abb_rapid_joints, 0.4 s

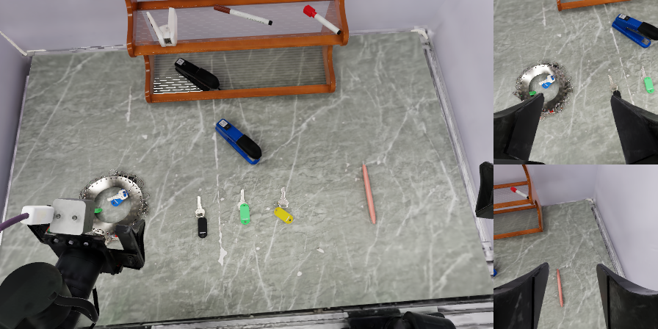R joints -13 39 61 -34 -1 0, 243 -359 354, 96 -20 -21, -20 -98 0, 62. L joints -30 38 38 -28 -19 -9, 239 218 211, 88 -15 -44, -17 -99 -1, 89. Camera 147 -5 748, 31 -1 -95, -7 -100 -1
T_ROB_R: MoveAbsJ [-13.2,39.1,60.6,-34.0,-1.4,-0.3], vmax, fine, tool0;
T_ROB_R: g_MoveTo 62.2;
T_ROB_L: MoveAbsJ [-29.8,38.3,38.3,-28.0,-18.6,-9.1], vmax, fine, tool0;
T_ROB_L: g_MoveTo 89.2;

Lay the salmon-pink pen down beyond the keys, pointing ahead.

Stop;
